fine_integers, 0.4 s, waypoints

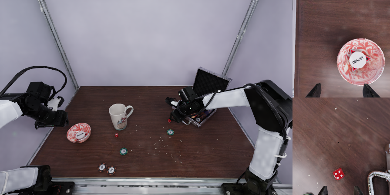R 372 -148 56, 39 39 -83, 70 -72 0, 37. L 238 409 151, 41 1 -91, 4 -100 0, 57. Camera -178 6 652, 77 1 -63, 1 -100 0
37163,-14768,5603,-26028,-10579,-7873,3734,23783,40940,15104,-30681,-584,-6497,5696

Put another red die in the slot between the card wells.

36983,-13127,5146,-23047,-14783,-6694,3764,23769,40940,15113,-30693,-565,-6483,5645
